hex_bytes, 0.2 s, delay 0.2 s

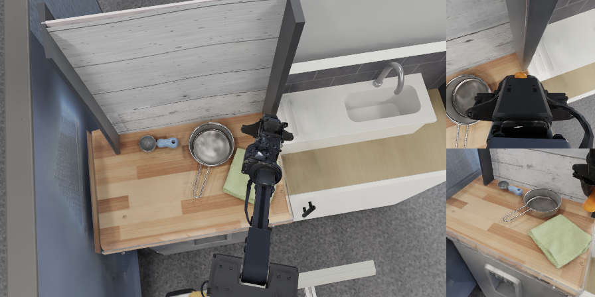R 87 796 294, 8 87 48, 98 1 -18, 20. Camera 884, 0 95 30, 100 0 0

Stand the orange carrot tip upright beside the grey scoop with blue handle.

7CF7A37E18277E87DCFFF
